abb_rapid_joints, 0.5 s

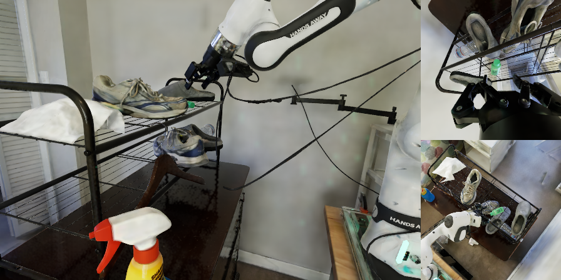R joints -14 -10 7 -128 -30 157 42, 638 -87 392, 62 -27 -74, 40 92 0, 71. Camera 293 682 443, 33 -90 -28, -93 -35 5
MoveAbsJ [-13.8,-10.4,7.0,-128.0,-30.0,157.4,41.9], vmax, fine, tool0;
g_MoveTo 70.7;

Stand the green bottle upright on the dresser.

MoveAbsJ [-14.9,-9.1,7.2,-126.8,-32.4,158.5,43.6], vmax, fine, tool0;
g_MoveTo 70.4;
